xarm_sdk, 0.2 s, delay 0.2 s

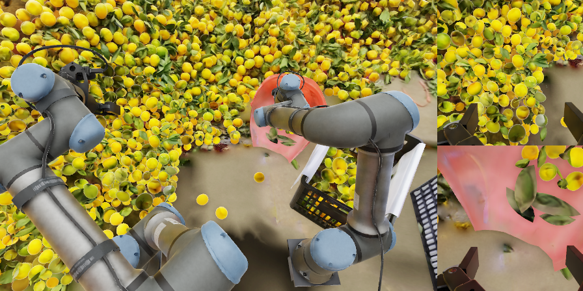R 643 -283 198, 10 -1 -99, -7 -100 1, 88. L 378 376 609, 47 -2 -88, 0 -100 2, 87. Camera -159 30 1239, 55 -2 -84, -3 -100 0
right.set_servo_cartesian([643.1, -283.3, 198.1, 179.7, -5.9, -4.0])
right.set_gripper_position(850)
left.set_servo_cartesian([377.8, 376.4, 608.6, 178.6, -27.9, 0.5])
left.set_gripper_position(845)

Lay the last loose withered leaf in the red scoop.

finish()
